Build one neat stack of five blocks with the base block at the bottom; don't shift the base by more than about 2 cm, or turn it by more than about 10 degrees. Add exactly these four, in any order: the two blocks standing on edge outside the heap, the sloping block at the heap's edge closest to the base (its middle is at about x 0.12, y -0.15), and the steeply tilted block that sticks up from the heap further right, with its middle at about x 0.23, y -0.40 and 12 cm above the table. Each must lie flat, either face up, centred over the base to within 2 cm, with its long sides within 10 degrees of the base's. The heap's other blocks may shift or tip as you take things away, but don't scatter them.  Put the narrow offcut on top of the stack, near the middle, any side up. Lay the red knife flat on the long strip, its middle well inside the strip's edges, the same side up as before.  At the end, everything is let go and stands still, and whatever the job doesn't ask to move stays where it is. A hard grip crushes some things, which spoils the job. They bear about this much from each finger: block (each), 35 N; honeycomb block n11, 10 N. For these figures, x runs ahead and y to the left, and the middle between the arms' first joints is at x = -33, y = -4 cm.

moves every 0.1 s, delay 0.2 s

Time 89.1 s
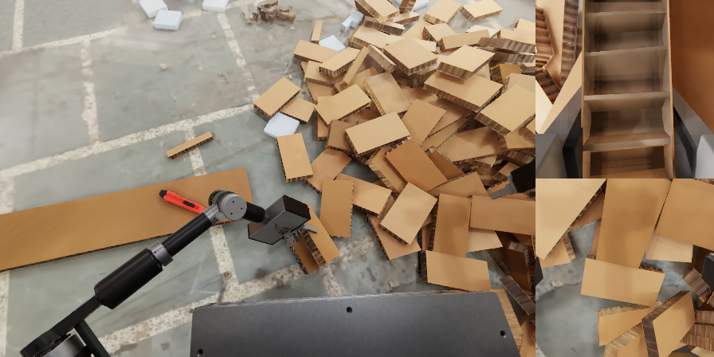C566 R638629297504600501600496504082e651615235 L534679286578561487438572469026e417614230

L493501496500500500520
L489502495500500500513
L491502496
L492503496
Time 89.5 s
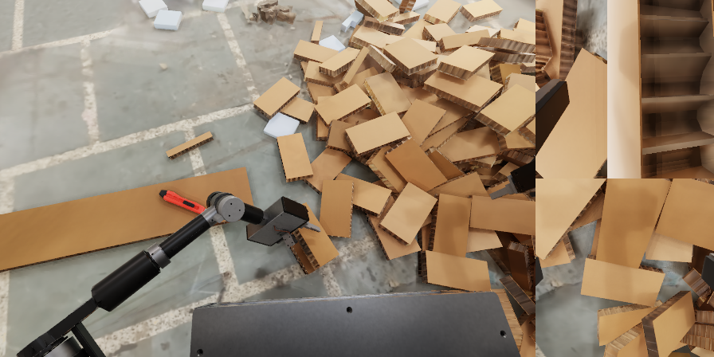C566 R638629297504600501600496504082e651615235 L532679285578561487438572469060e416615229

L491505495
L490506495
L489505495
L489502494
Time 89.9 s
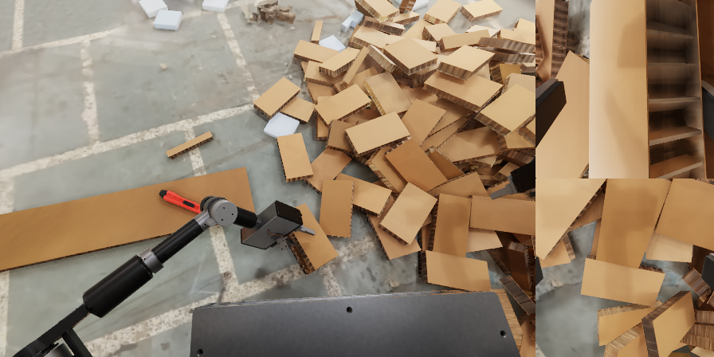C566 R638629297504600501600496504082e651615235 L528681283578561487438572468062e413615227

L490500495
L490499495
L492499496
L494494497
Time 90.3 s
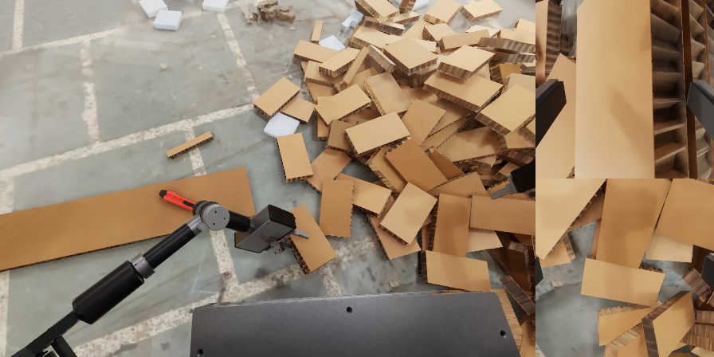C566 R638629297504600501600496504082e651615235 L524682281578561487438572468062e409615224

L495488498
L495486498
L496487498
L496487498
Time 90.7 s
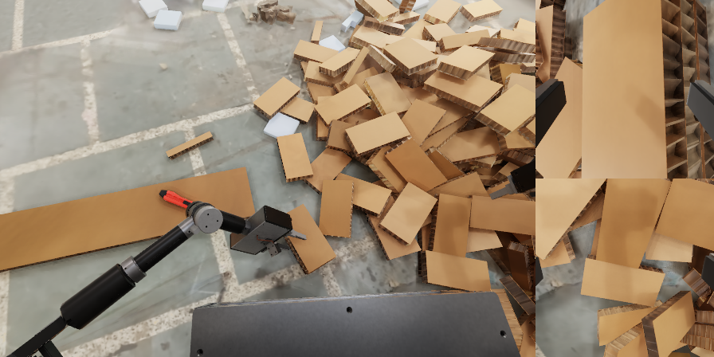C566 R638629297504600501600496504082e651615235 L522678279578561487438572468062e406614223

L496489498
L497495499
hold
hold
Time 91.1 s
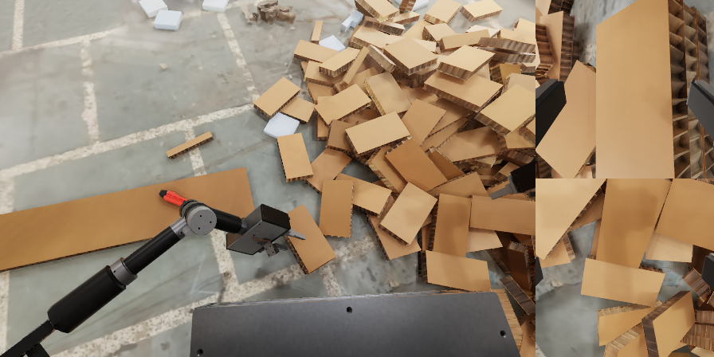C566 R638629297504600501600496504082e651615235 L520673279578561487438572469062e403613222

hold
L498501506500498501500e501500501
L491506523499493503500e502499503
L480511546498488506500e504499508
L468514567498482508500e506498512
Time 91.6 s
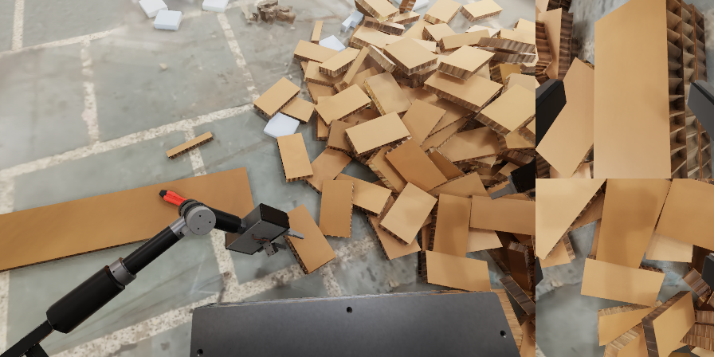C566 R638629297504600501600496504082e651615235 L519674281577562489438571466062e403613223

L457514582497476509500e507497514
L445514590496471510500e509496516
L436511595495467510500e511495518
L428508592494465508500e512494520
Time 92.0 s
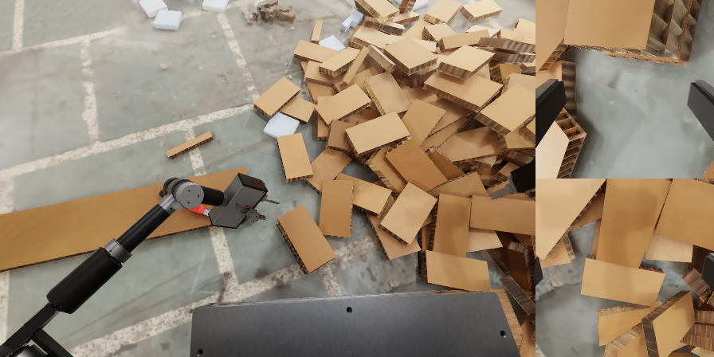C566 R638629297504600501600496504082e651615235 L501681309569572508443561444062e405612228

L423505585493464505500e513493520
L420505575492463504500e513493520
L421504564492463502500e513492520
L427504550493464500500e513492518
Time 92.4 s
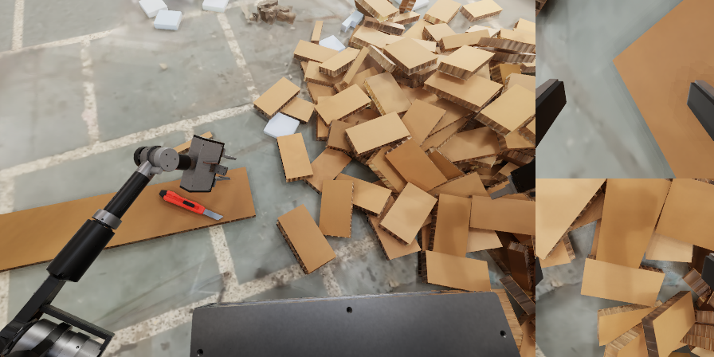C566 R638629297504600501600496504082e651615235 L468685345550581532476548416062e410609236

L435505537493467499500e513493516
L446506526493471498500e512492516
L457506519494475497500e511492515
L467506512495480497500e509493512
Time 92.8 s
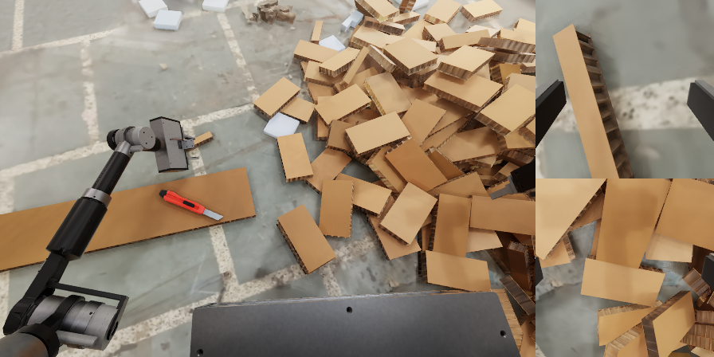C566 R638629297504600501600496504082e651615235 L434688364528586543528536411062e415606244

L478505507496486497500e507495509
L488503504498492498500e504497506
L496500502499497499500e502499502
hold
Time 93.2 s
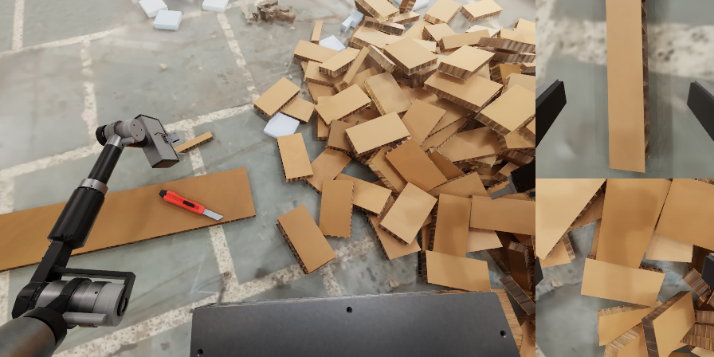C566 R638629297504600501600496504082e651615235 L424691367522587544547530417062e418604248

hold
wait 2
R498502502e500500499
R494506507502500500500e500501497
R487513512504500499500e501502494
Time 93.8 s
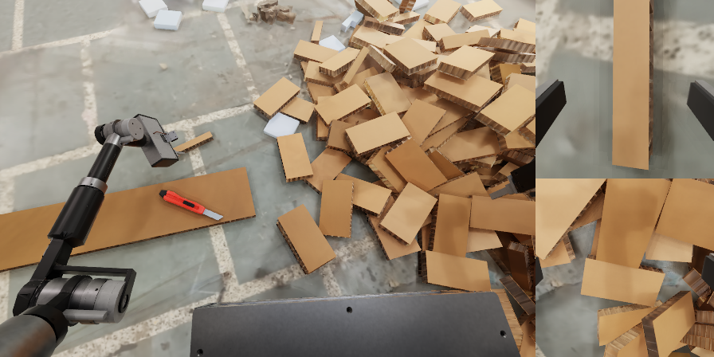C566 R638629298504600501600496504082e651615235 L423691367522587544549529418062e418603248

R479520516506500499500e501504491
R471525519507500500500e501504489
R462530519508500502500e502505487
R454534517508500504500e503505485
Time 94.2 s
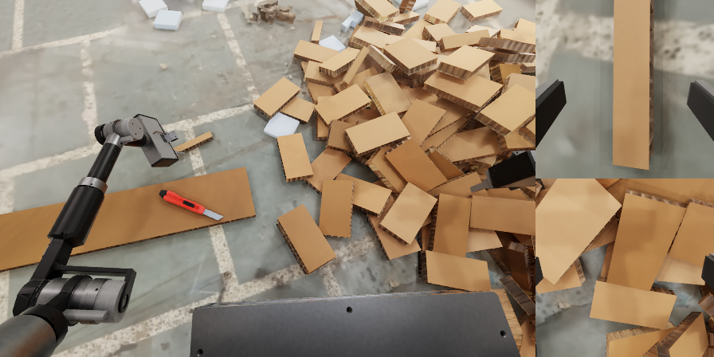C566 R629636305503599511600496504082e651616232 L423691367522587544549529418062e418603248

R447538511507500506500e503505484
R441540505507501508500e503505483
R437541497506502510500e504505483
R436541489504502511500e504504483
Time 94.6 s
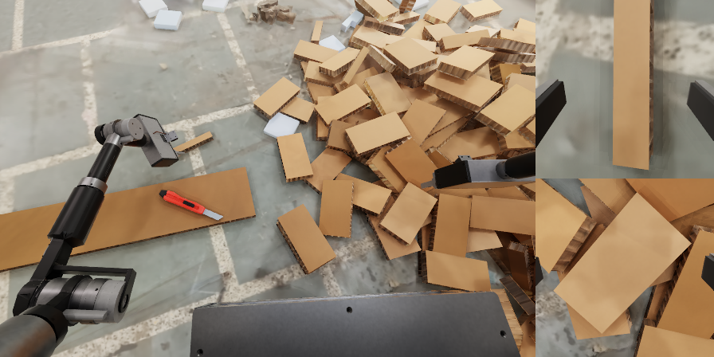C566 R606651311494597524600506502082e652618226 L423691367522587544549529418062e418603248

R437539483502502512500e504503485
R440536478500502513500e504503486
R447532474499502512500e504502486
R455528474498503511500e504502487
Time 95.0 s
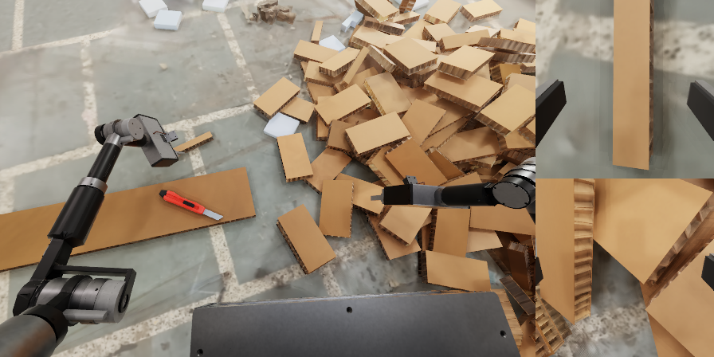C566 R578667304476593528597525499082e654620220 L423691367522587544549529418062e418603248

R464522476498503509500e503501490
R474516480498502507500e503501492
R485509488499501504500e502500496
R496504495e501500499
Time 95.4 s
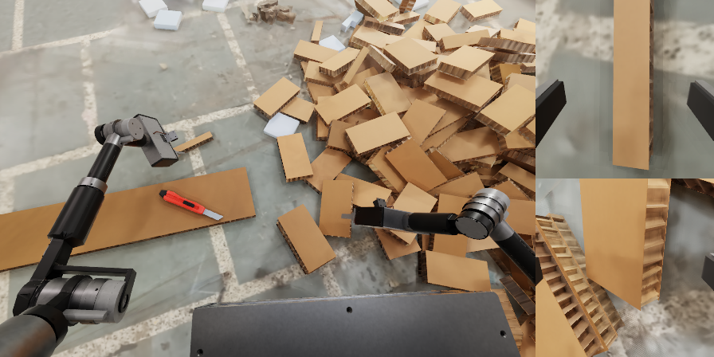C566 R564675295465590527593538495082e655620216 L423691367522587544549529418062e418603248

hold
hold
hold
hold
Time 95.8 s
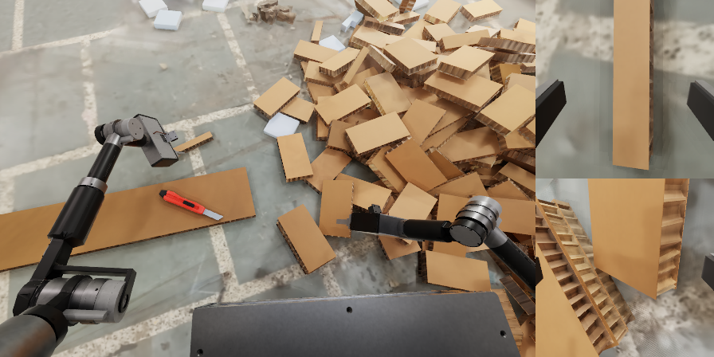C566 R562677293463589526592540494082e656620215 L423691367522587544549529418062e418603248

R499506501
R498512502
R498514501
R498514501
R498514501500501499500
R498514501
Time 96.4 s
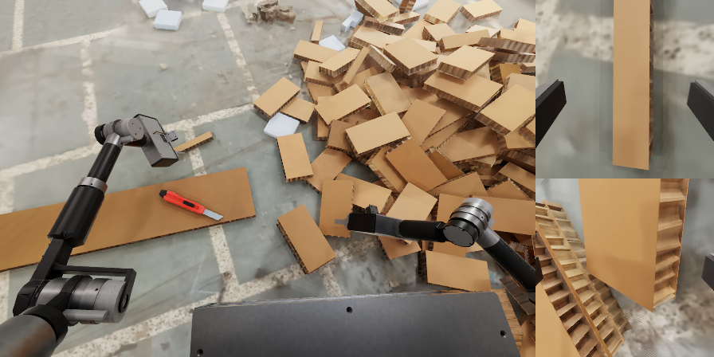C566 R561682294463589527592540493082e655621214 L423691367522587544549529418062e418603248

R497512500
R497512501
R496513503
R495513504
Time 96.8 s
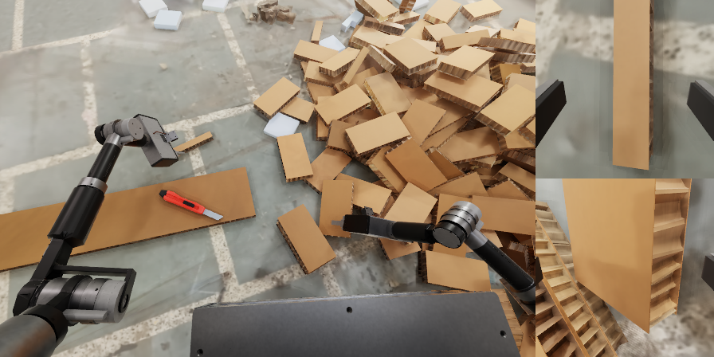C566 R560688294464589527592539492082e653621214 L423691367522587544549529418062e418603248

R494513503
R496508502
R496506502
R496508503
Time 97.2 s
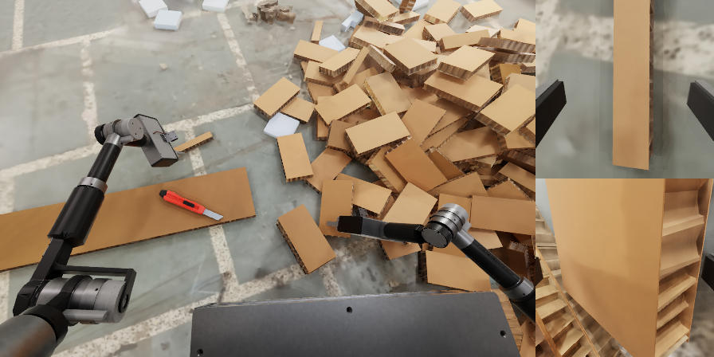C566 R559693295465590527592539492082e651622215 L423691367522587544549529418062e418603248

R495501501500499503495
R494492500501499505495
R497491500501499505489
R499492500501499505489
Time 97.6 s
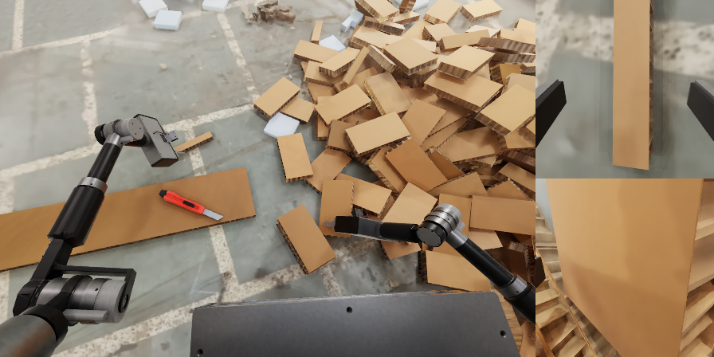C566 R556693296461588527590542493079e651622215 L423691367522587544549529418062e418603248

R500493500501499504489
R499494500501499504490
R499494500501499505489
R499494500501499505489
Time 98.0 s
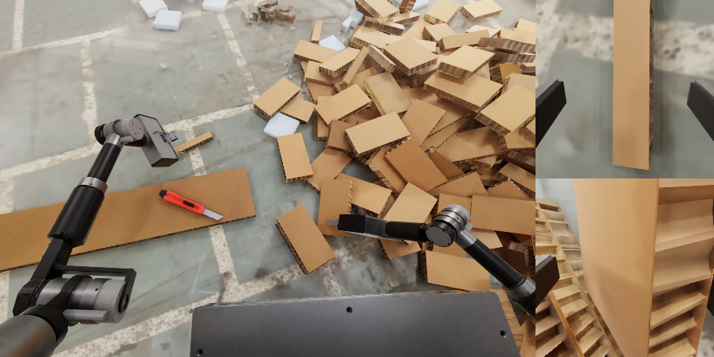C566 R555690296455585527588548495063e654621214 L423691367522587544549529418062e418603248

R499495500501499505489
R498496501501499505489
R499503502501500503489
R500508503500500501490
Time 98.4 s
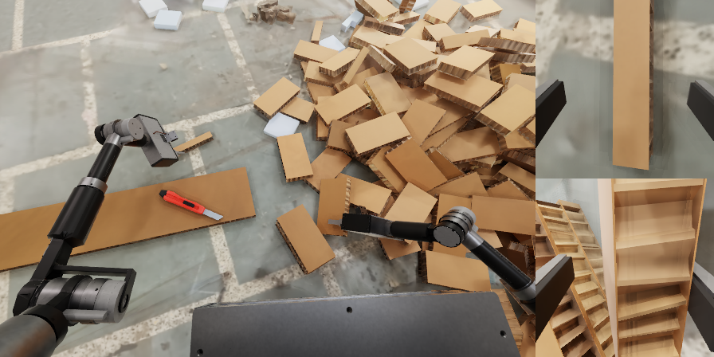C566 R554687296448581527583555497047e656621213 L423691367522587544549529418062e418603248

R500506501500499500489
R500502501500500500489
R500500500500500500489
R500500500500500500489
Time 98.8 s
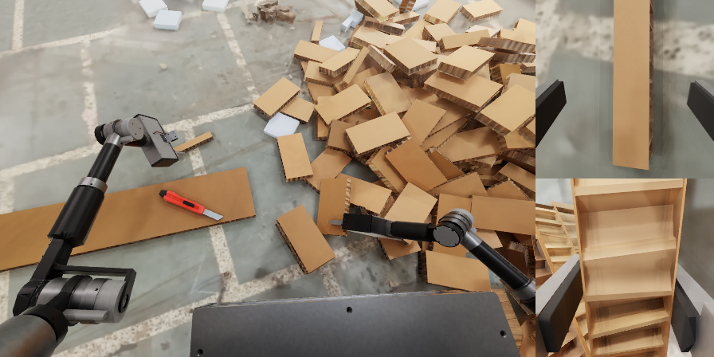C566 R555690297447580527583556497030e657621212 L423691367522587544549529418062e418603248

R500500500500500500489
R500500500500500500489
R500500500500500500495
R500500500500500500495
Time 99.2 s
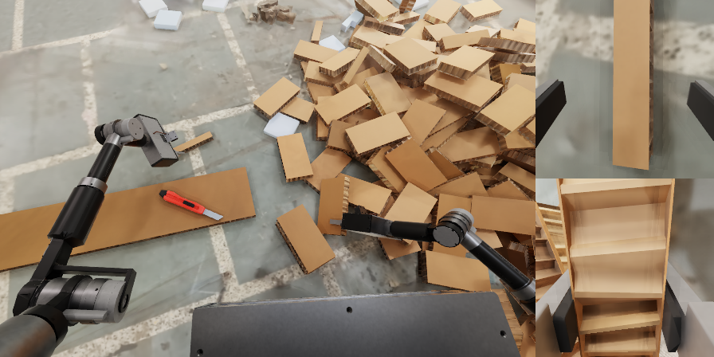C566 R554689297446579528582557497026e657621212 L423691367522587544549529418062e418603248

R501494500500500500495
R502488500500500500505
R503487500
R502486500
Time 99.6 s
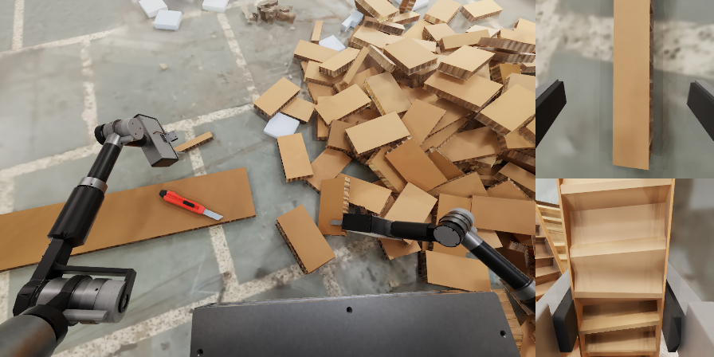C566 R554688296446580527583556497026e657620212 L423691367522587544549529418062e418603248

R502486500
R502486500
R503488501
R502488501
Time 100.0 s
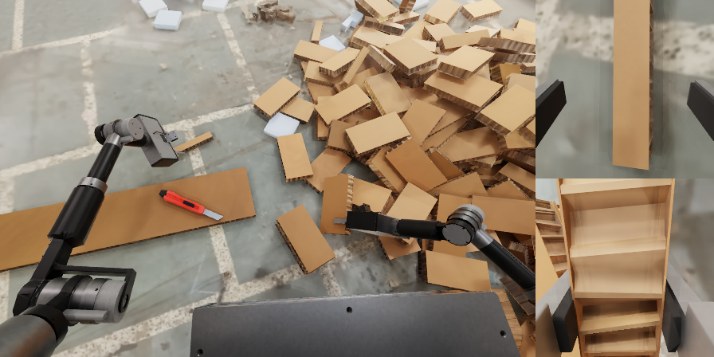C566 R555683296446580527583556497026e659620212 L423691367522587544549529418062e418603248

R502486500
R502485500
R502486501
R502486501
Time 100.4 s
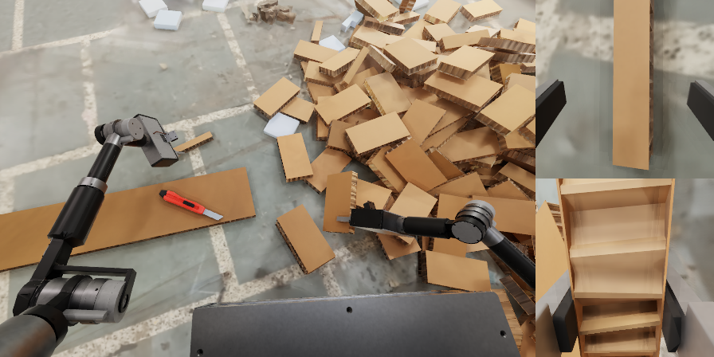C566 R556677296446580527583556497026e660620213 L423691367522587544549529418062e418603248

R502485501
R502487500
R502488501
R502487500
